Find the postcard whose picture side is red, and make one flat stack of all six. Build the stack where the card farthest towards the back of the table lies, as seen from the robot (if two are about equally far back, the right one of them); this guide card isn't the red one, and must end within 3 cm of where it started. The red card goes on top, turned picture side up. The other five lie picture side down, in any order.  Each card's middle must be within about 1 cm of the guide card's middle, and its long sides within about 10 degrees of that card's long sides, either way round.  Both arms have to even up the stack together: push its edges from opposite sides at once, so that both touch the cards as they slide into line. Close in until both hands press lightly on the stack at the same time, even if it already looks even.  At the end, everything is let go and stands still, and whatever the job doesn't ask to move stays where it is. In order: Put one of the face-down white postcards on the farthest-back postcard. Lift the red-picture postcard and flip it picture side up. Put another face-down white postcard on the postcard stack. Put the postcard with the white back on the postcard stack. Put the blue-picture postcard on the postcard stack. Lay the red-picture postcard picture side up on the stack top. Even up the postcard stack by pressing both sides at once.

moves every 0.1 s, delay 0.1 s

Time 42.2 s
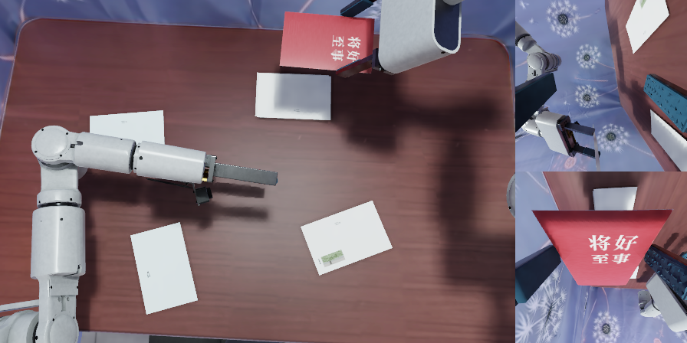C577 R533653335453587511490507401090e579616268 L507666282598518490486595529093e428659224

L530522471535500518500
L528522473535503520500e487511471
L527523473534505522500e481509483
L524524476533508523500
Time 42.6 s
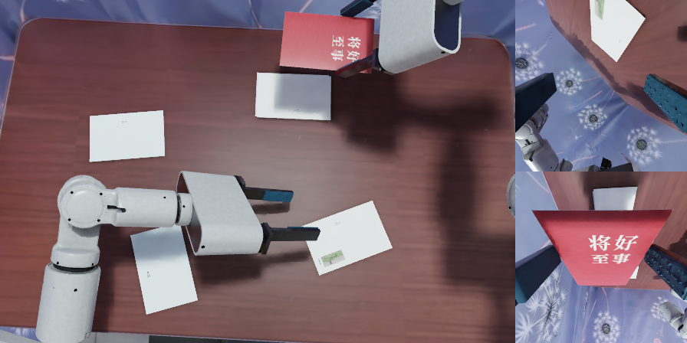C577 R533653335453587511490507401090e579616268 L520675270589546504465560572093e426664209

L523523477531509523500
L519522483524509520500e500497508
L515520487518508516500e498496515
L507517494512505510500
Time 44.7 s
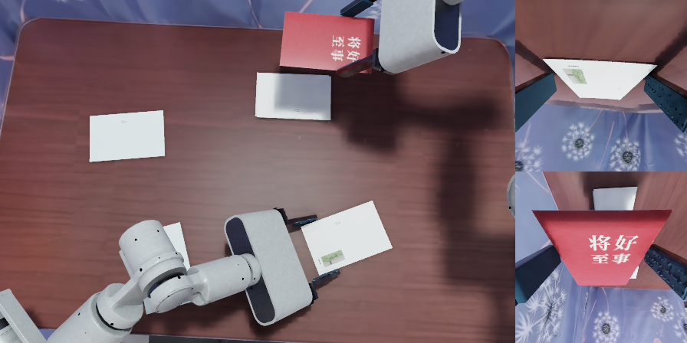C577 R533653335453587511490507401090e579616268 L529695260568570522465505593093e419665212

L501501497501501501500
L501501497502500501500
L501501498
L500501498502500501500
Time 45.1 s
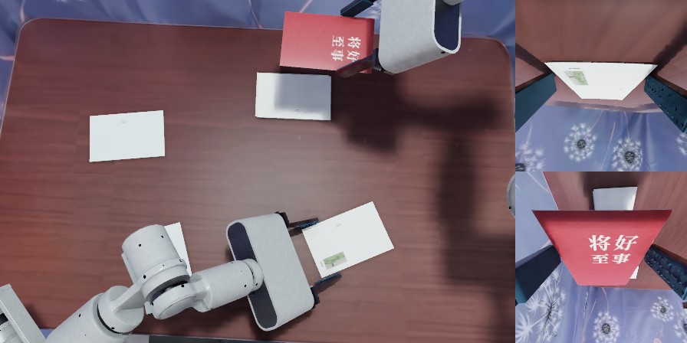C577 R533653335453587511490507401090e579616268 L530696259568570523465503594093e418664213

L500501499e496499507
L501502499501500500500e495499508
L500501500501500500491
L499501500501500500491
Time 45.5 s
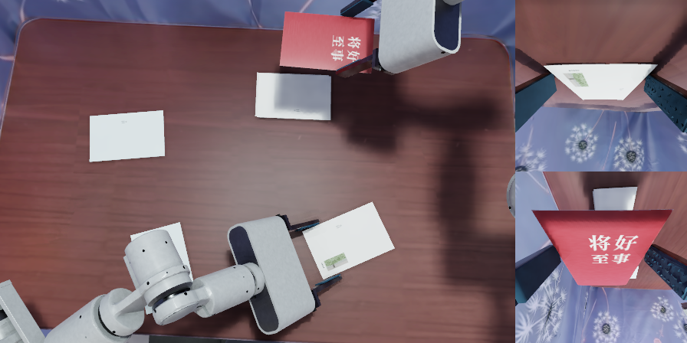C577 R533653335453587511490507401090e579616268 L530696258567570525465501594092e417664214

L500500500500500500495
L500500500500500501495
L500500500500500501495
L500501500500500500505
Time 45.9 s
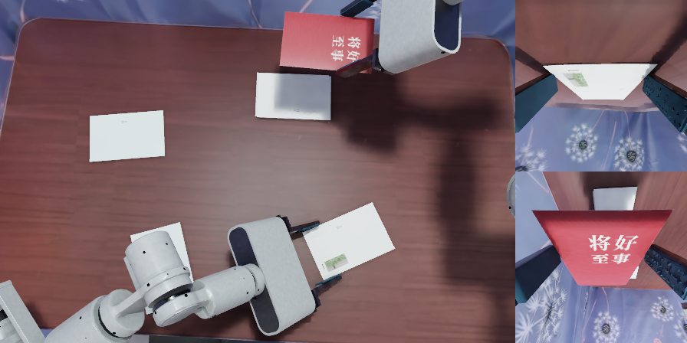C577 R533653335453587511490507401090e579616268 L530696258567570525465501594090e417664214

hold
hold
hold
L500495503
L500490506500501500500
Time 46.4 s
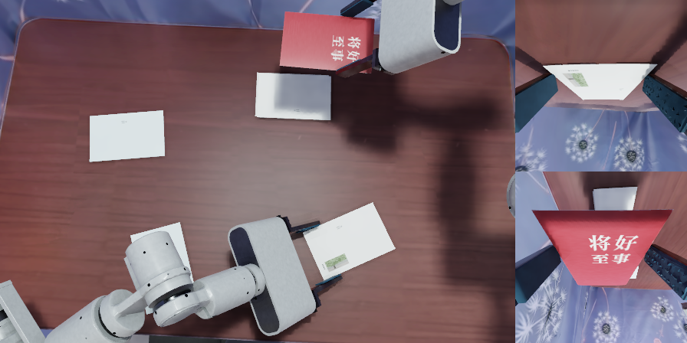C577 R533653335453587511490507401090e579616268 L530696258567570525465501594090e417664215

L502489511501502500500
L503489515502503500500
L502490520502504501500e500490526
L502490524502504501500e499488529
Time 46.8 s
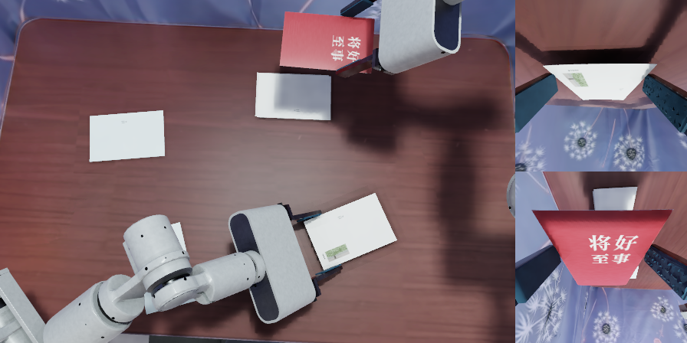C577 R533653335453587511490507401090e579616268 L531692263567570524468499595090e418662220

L502491525503504500500
L501493523502504500500
L500495524502504501500
L500495526502504501500
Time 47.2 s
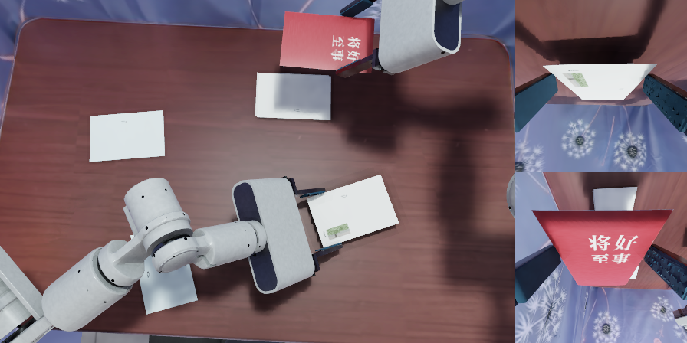C577 R533653335453587511490507401090e579616268 L531689273568570522474495596090e418657230

L499495526502504500500
L498495525503504500500
L496496525502504500500
L496497525502504500500e495486520
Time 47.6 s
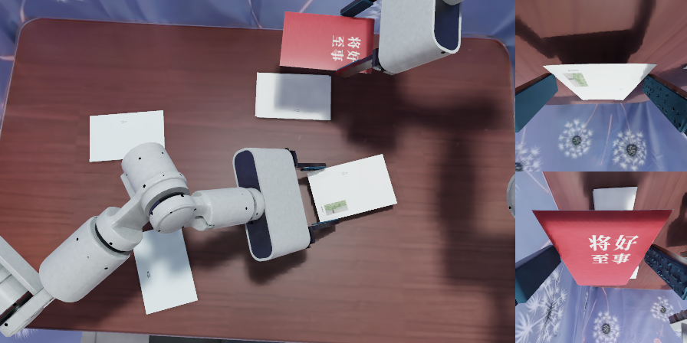C577 R533653335453587511490507401090e579616268 L530688283568570520480492598090e418653238

L495497524502504500500
L494497524502504501500
L493497524502503500500
L493497524502503500500
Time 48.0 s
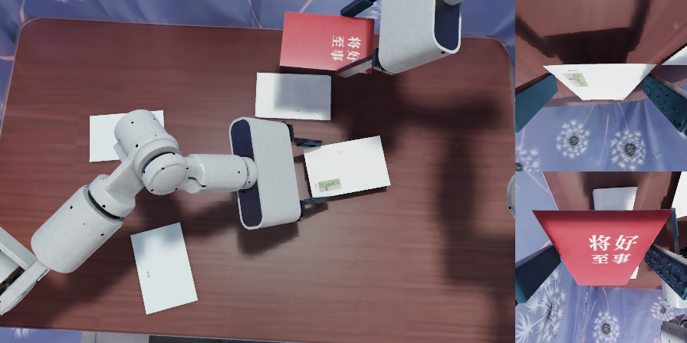C577 R533653335453587511490507401090e579616268 L528687293569570518486489598090e416648245

L492499524502504500500
L491498524503504500500
L490499523502503500500
L489499523502503500500
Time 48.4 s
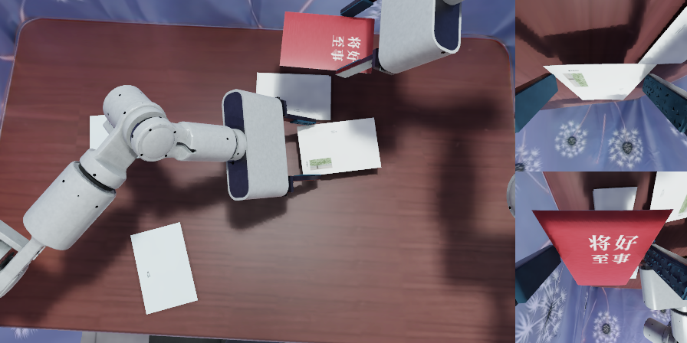C577 R533653335453587511490507401090e579616268 L524687303570570516492485599090e415643249

L488499524502504500500
L487500525502504500500
L486499524502504500500
L485500523502504500500
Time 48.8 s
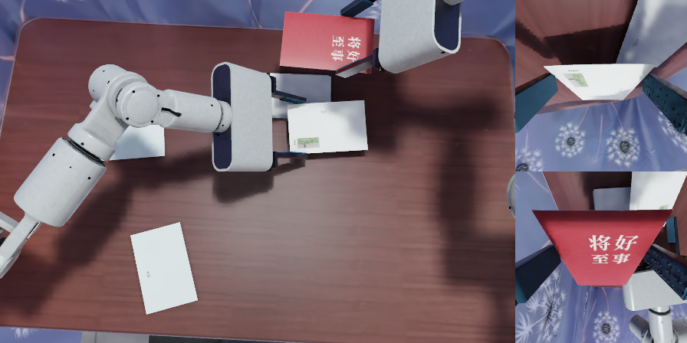C577 R533653335453587511490507401090e579616268 L519687313570570514499482598090e415639254

L485501523502503500500
L486501522502503499500
L486501521501503499500
L486502520501503500500
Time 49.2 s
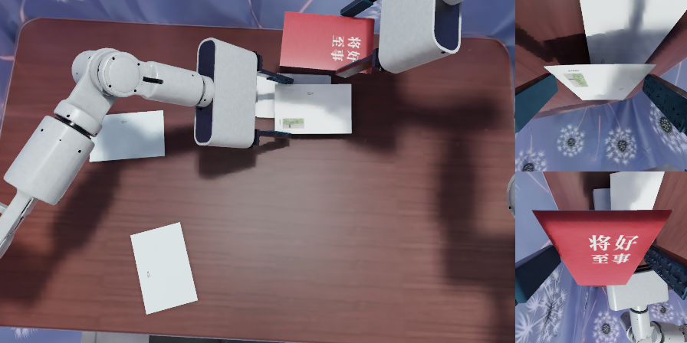C577 R533653335453587511490507401090e579616268 L513687323571569512504478598090e415634258

L487503518
L489503516501502500500
L491504513501502500500
L493504511501501499500
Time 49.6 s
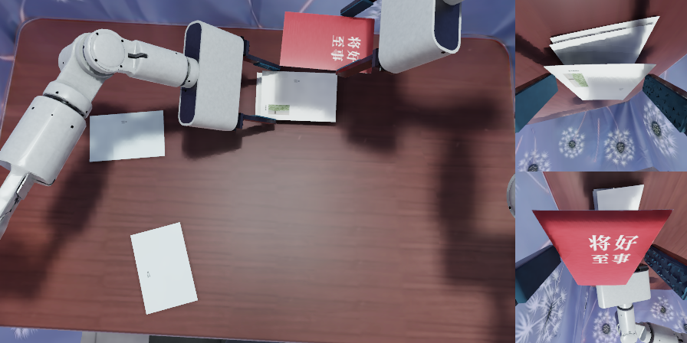C577 R533653335453587511490507401090e579616268 L507689329571569510508477597090e417627261

L495505507
L497505504
L499502502
hold
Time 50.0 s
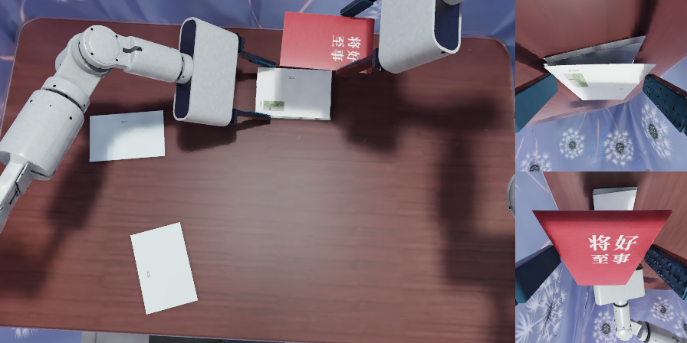C577 R533653335453587511490507401090e579616268 L505692332572569510509476597090e418624263

hold
hold
hold
L501500500500501500514
hold
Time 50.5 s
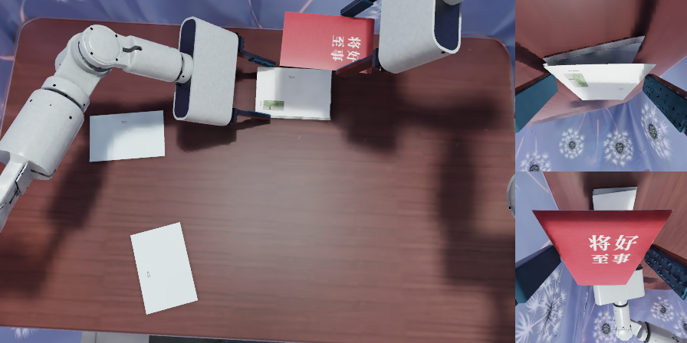C577 R533653335453587511490507401090e579616268 L505692332572569510509476597091e418624263

hold
hold
hold
hold
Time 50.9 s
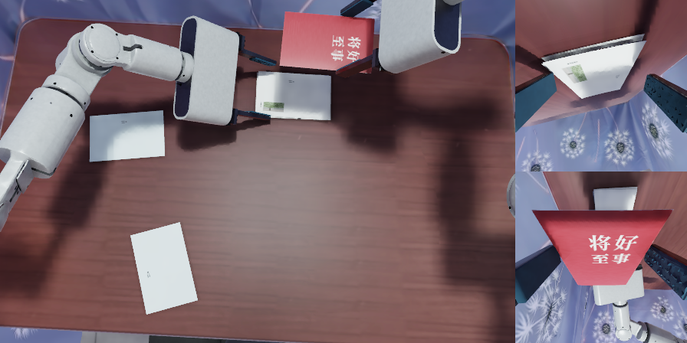C577 R533653335453587511490507401090e579616268 L505691332572569510510476597093e419623263

L498495501501499501500
L497490502501499502500
L490485505502498508500
L485479508503496513500
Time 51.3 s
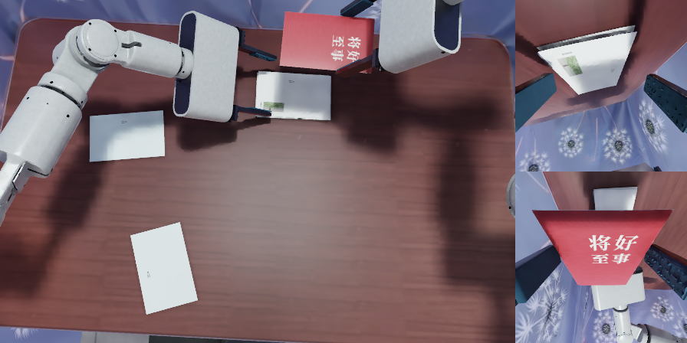C577 R533653335453587511490507401090e579616268 L505688333570571512508476597093e417623264

L478473510506497521500
L473471510506499527500
L474468505507506530500
L475469499506511532500
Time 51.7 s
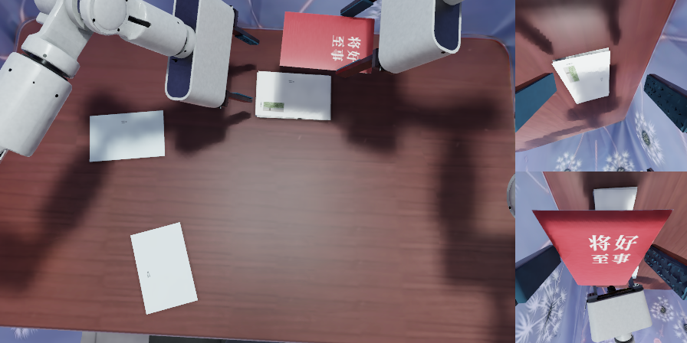C577 R533653335453587511490507401090e579616268 L495677336544588519514473595093e419612267

L480473490504519531500
L485476482502526528500e560467482
L489485470497534520500
L493489465494540512500e511500495
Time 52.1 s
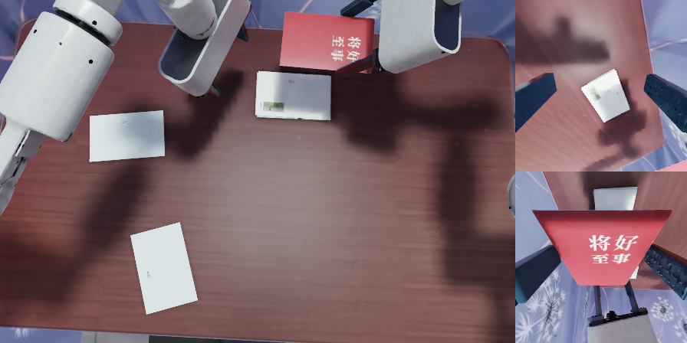C577 R533653335453587511490507401090e579616268 L487667331511598516553480582093e435596265

L498495472493533494500e480532505
L501500478491527479500
L497505485490518473500
L498502491490511470500
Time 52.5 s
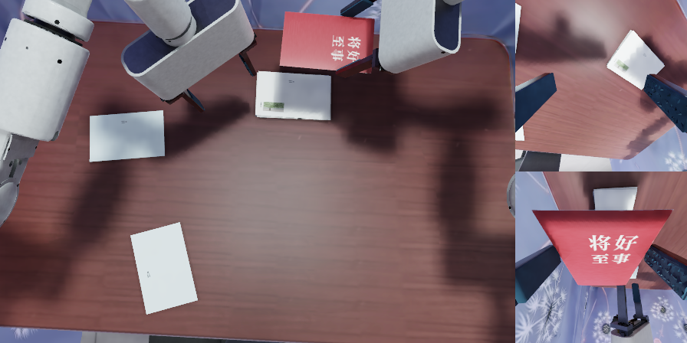C577 R533653335453587511490507401090e579616268 L487665321522597502583480553093e431604266

L495500494493506474500
L493498495494502479500
L493496494496501487500
L492495495498500494500
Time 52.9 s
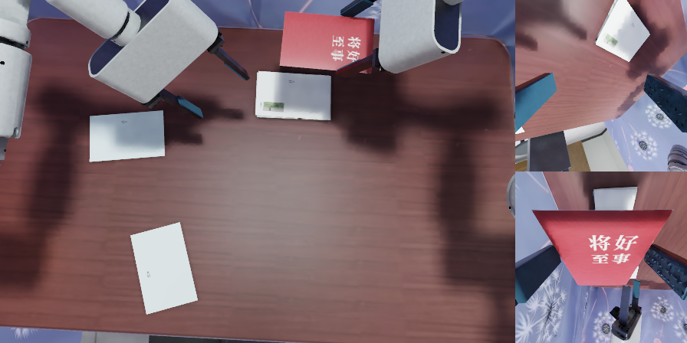C577 R533653335453587511490507401090e579616268 L485664318558581487575454547093e418617267

L496497497
hold
hold
hold
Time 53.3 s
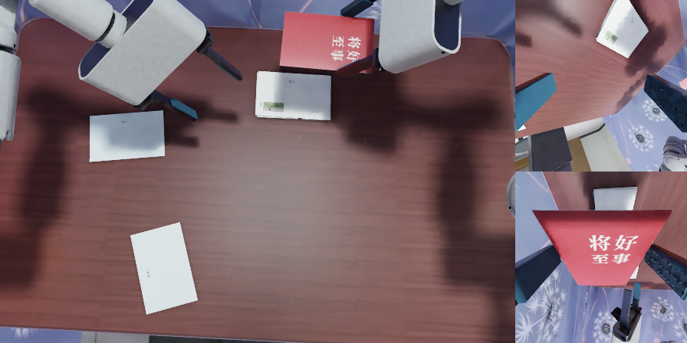C577 R533653335453587511490507401090e579616268 L483663317561578487573451547093e415620266

L497502494
L495504489498499501500
L490507480491493506500
L487508474486488510500
L485511470480481515500
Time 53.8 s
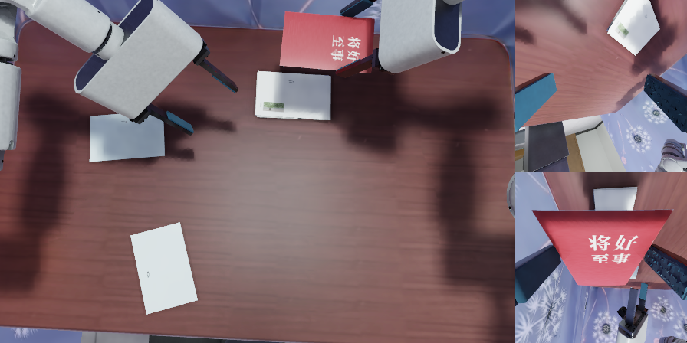C577 R533653335453587511490507401090e579616268 L480665310558580483572460557093e415624264

L484512468476475520500
L485510470475472522500
L486509472475471523500
L487509474476469524500e507495501
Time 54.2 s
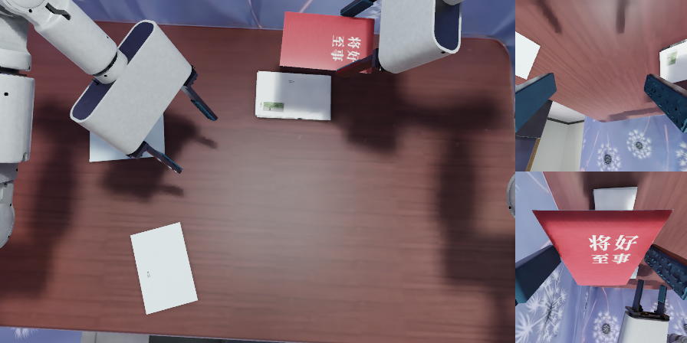C577 R533653335453587511490507401090e579616268 L474670298541587472548505588093e419626262

L488509474478468524500e505496501
L488508475479468524500
L488508476479467525500
L489509477480467526500
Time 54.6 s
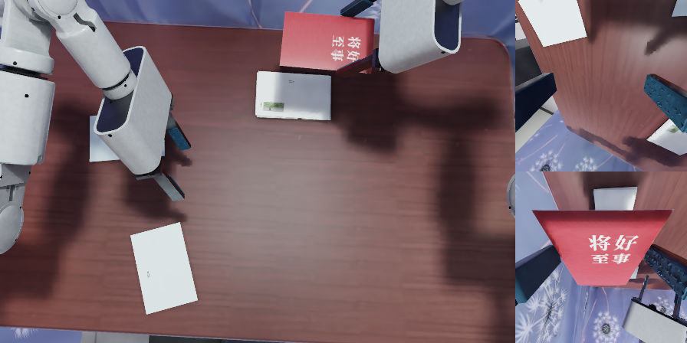C577 R533653335453587511490507401090e579616268 L468673287526587459491544589093e422625262

L489509476481467526500
L489510476482466526500e499505498
L489510476482466526500e495507498
L488511477482467527500
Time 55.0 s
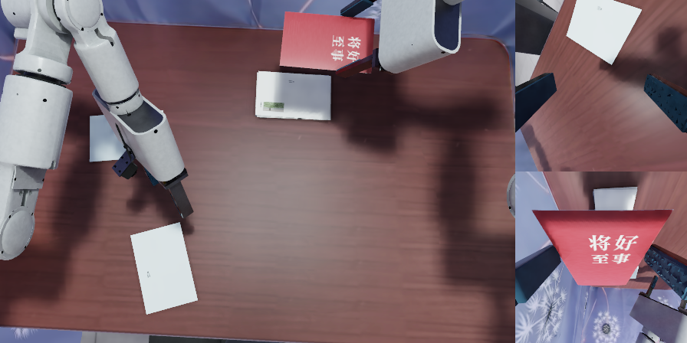C577 R533653335453587511490507401090e579616268 L464677277517582446432550554093e425626260

L489512476482467527500
L489513476482468527500
L490515477482470527500
L491516481485476523500e492508498
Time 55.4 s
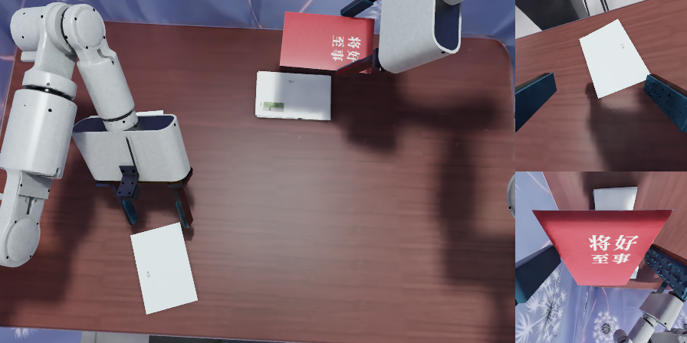C577 R533653335453587511490507401090e579616268 L459683267516572433402522500093e424631258

L493515485488481518500e489507499
L495513491493489511500
L498512495496495506500
L499507498498498502500
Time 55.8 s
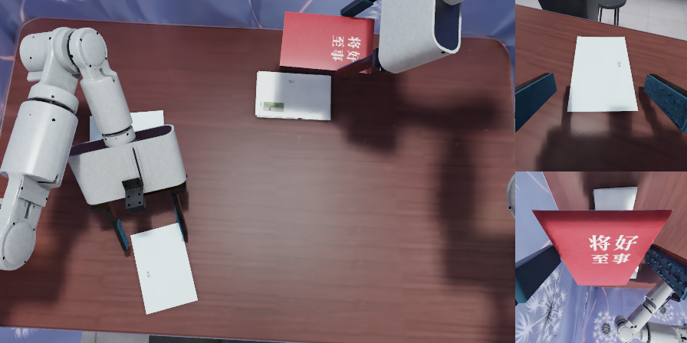C577 R533653335453587511490507401090e579616268 L456689261517565426403497475093e422633257

hold
hold
hold
L500503502500499501500
L500507503501499503500
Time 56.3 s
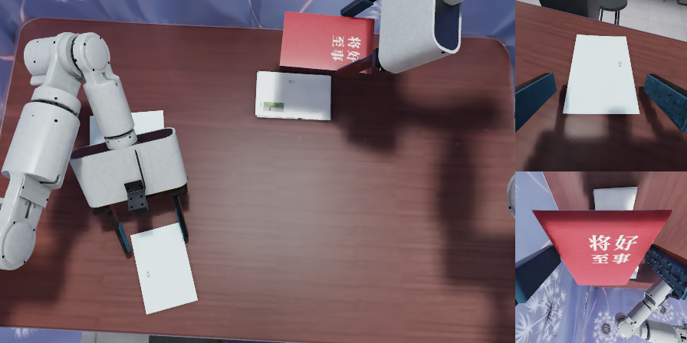C577 R533653335453587511490507401090e579616268 L456690261517564425404495474093e422633257

L500509502
L500510500
L500508500
L500507500
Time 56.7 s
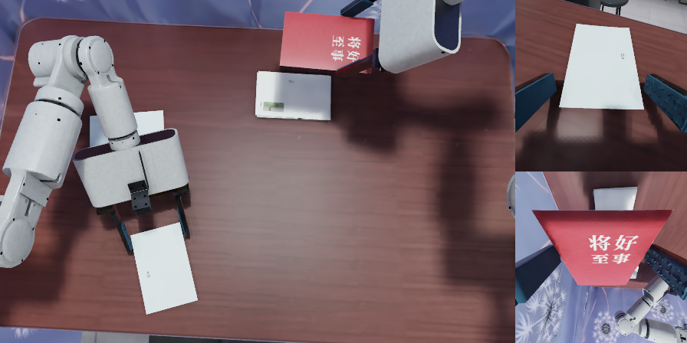C577 R533653335453587511490507401090e579616268 L456694261516565426404493473093e422632258

L498504499
L496501499
L495501499e491503500
L495501499e490503500
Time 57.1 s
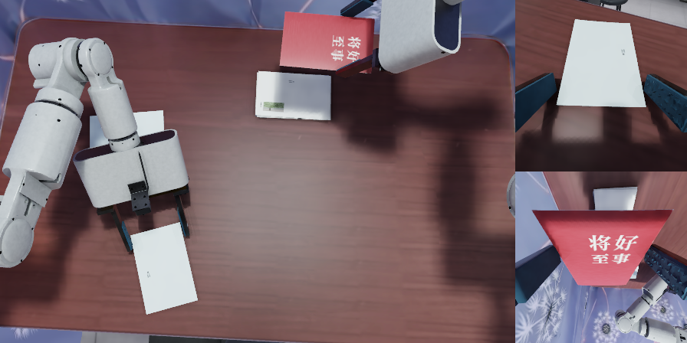C577 R533653335453587511490507401090e579616268 L455695261516565426404494473093e421632258

L495501499500500498500
L497501499
L498502499501500498500
L498502500
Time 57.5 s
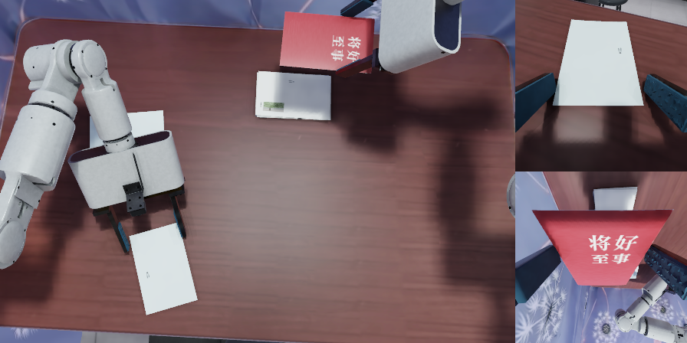C577 R533653335453587511490507401090e579616268 L454695261518565426404496473093e418634258

L498502499500500498500
hold
L500501500500500499491
L500501500500500500491
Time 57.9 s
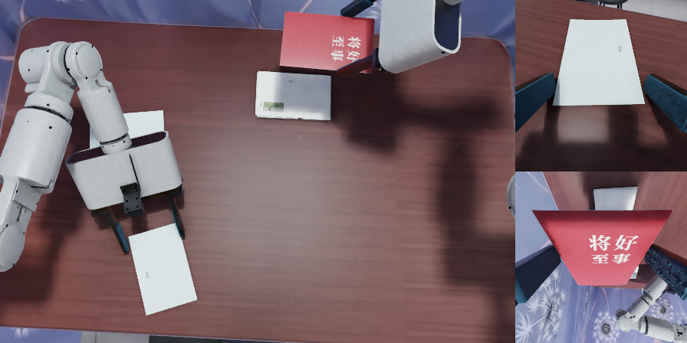C577 R533653335453587511490507401090e579616268 L454696261519565427404499473092e417636257

L500501500500500500495
L500500500500500500495
L500500500500500500495
L500500500500500500505
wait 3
L501495502500499500500
L503491504500498500500
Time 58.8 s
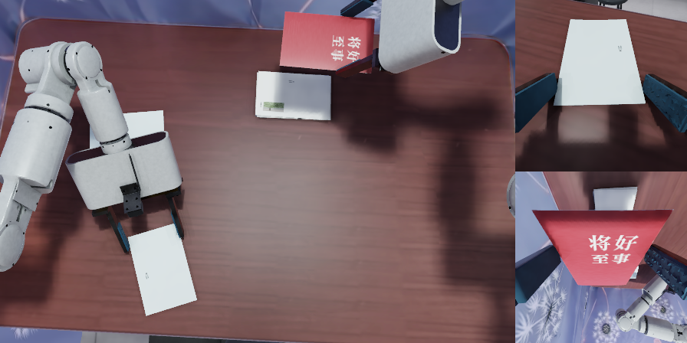C577 R533653335453587511490507401090e579616268 L454695261519565427404499473090e417635257

L512487515500492499500
L519485525501487498500
L527486537502482496500
L533487545502479496500
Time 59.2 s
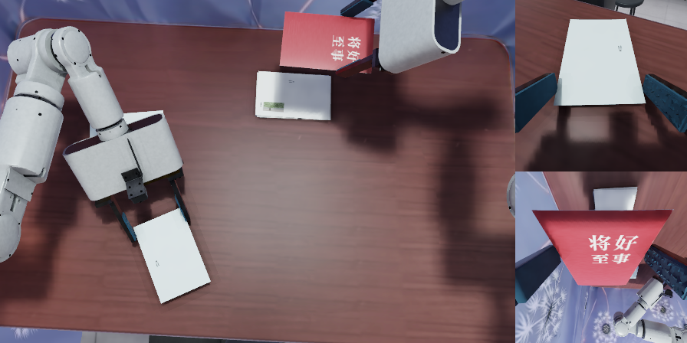C577 R533653335453587511490507401090e579616268 L459691269530565431409499459090e417631260

L536489549502477496500
L537491550503476496500
L536494550503476497500
L536496550503476497500e499488506
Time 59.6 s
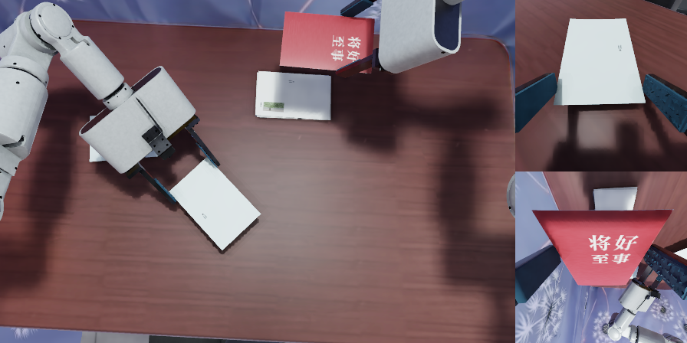C577 R533653335453587511490507401090e579616268 L474687289555565448428505431090e417621266

L537497551503475497500
L537498551503475497500
L536500550504476497500
L536502549504477498500
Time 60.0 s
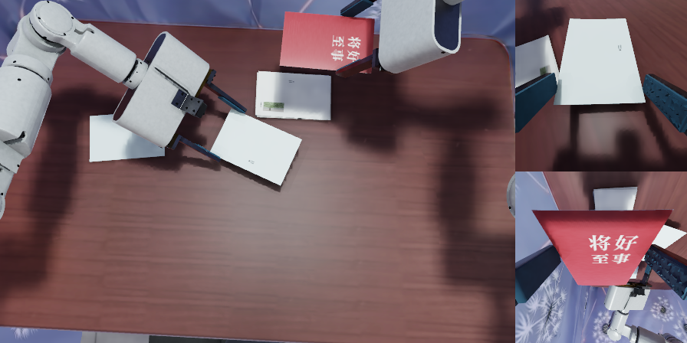C577 R533653335453587511490507401090e579616268 L489686311572565475459511410090e419620266

L532505542504480499500
L527506537503482499500
L519507525502487499500
L513507517502492499500
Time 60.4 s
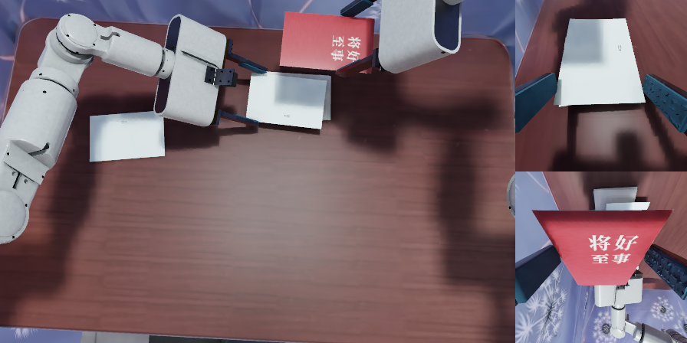C577 R533653335453587511490507401090e579616268 L501689328577564500486516402090e424622264

L508507510501495499500e497492505
L504505505
L500503503
hold
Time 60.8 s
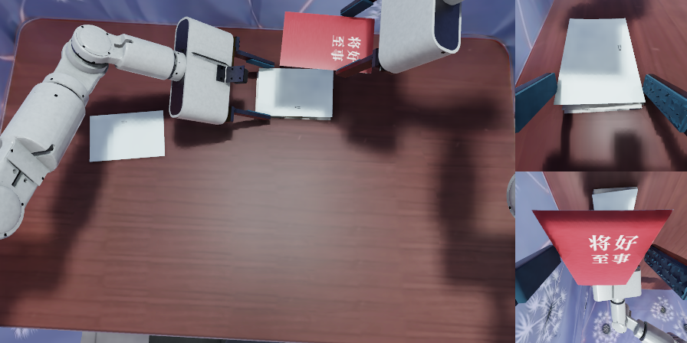C577 R533653335453587511490507401090e579616268 L505691332578563506493517402090e424620265

Le503504498
Le503505497
hold
hold
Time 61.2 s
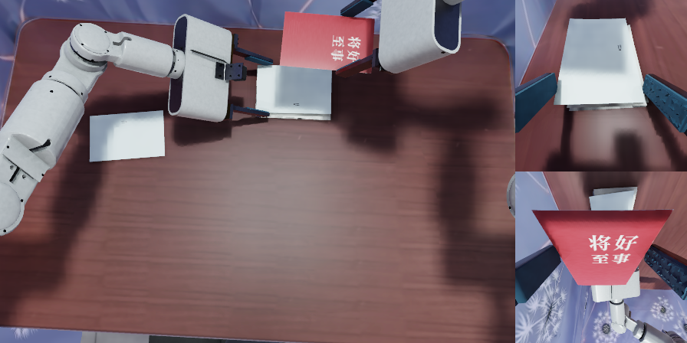C577 R533653335453587511490507401090e579616268 L504691333577563506494517402090e424619265

hold
hold
hold
hold
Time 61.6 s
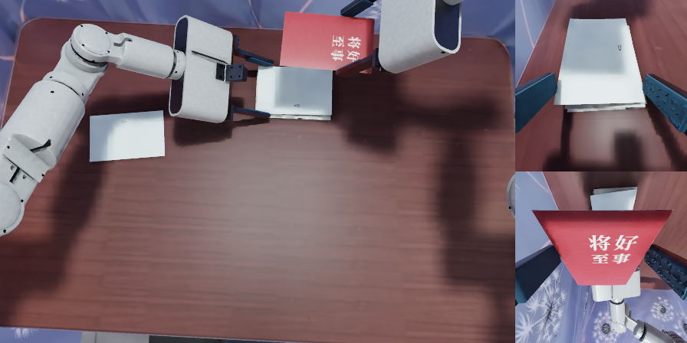C577 R533653335453587511490507401090e579616268 L505691333578563506494517402090e424619265

hold
hold
R504496500 L500500500500500500514
R508491501501498499500
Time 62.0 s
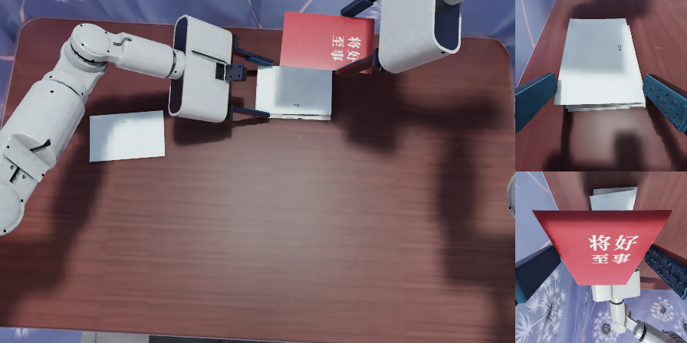C577 R533653335453587511490507401090e579616268 L505691333577563506494517402090e424619265

R516482502505493494500 L498495499500500501500
R522475502509488490500 L496491498500500503500
R525472503510487489500 L488489494499499508500
R525472504511487489500 L479487492498498513500
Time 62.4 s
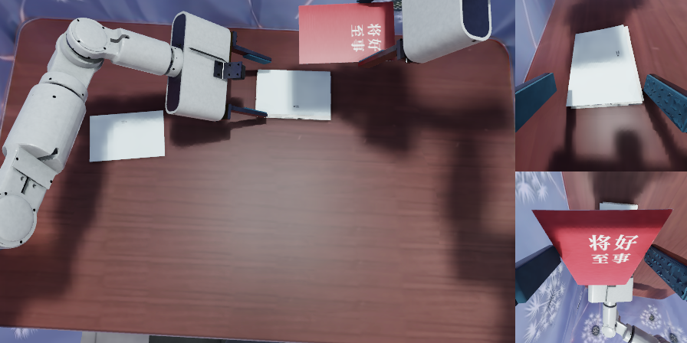C577 R541645336459590513503516401090e582611270 L503688332575566506494517402093e426624262

R518479503507492493500 L469490487497498519500
R512487501503498497500 L461492485496496523500e491506498
R506494500 L455494484497496526500e488502502
R502498500 L452496484498496528500
